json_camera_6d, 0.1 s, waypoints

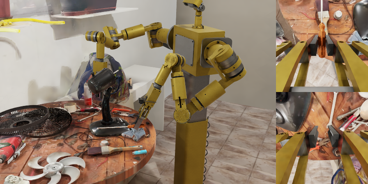R -246 24 2041, -5 96 27, -84 -18 51, 24. L -7 167 1601, -44 86 27, -6 -33 94, 18. Camera 863, 0 -94 -34
{"right": {"position": [-0.246, 0.024, 2.041], "rotation": [-0.540, 0.201, -0.818, -0.841, -0.184, 0.510], "gripper": 0.024}, "left": {"position": [-0.007, 0.167, 1.601], "rotation": [-0.896, -0.399, -0.193, -0.056, -0.330, 0.942], "gripper": 0.018}}

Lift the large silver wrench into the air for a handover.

{"right": {"position": [-0.282, 0.056, 2.053], "rotation": [-0.634, 0.214, -0.743, -0.772, -0.221, 0.596], "gripper": 0.026}, "left": {"position": [-0.027, 0.215, 1.565], "rotation": [-0.835, -0.348, -0.425, -0.324, -0.314, 0.893], "gripper": 0.000}}
